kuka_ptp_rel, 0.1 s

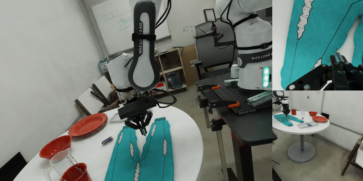R joints 25 33 -12 -131 14 161 78, 500 101 60, -2 -1 -100, 97 25 -3, 1. Camera 346 679 439, 21 -93 -30, -95 -11 -30

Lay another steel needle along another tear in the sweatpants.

PTP_REL {A1 1.72, A2 -0.45, A3 -0.21, A4 -1.00, A5 0.81, A6 0.41, A7 2.82}
GRIP(0.5)
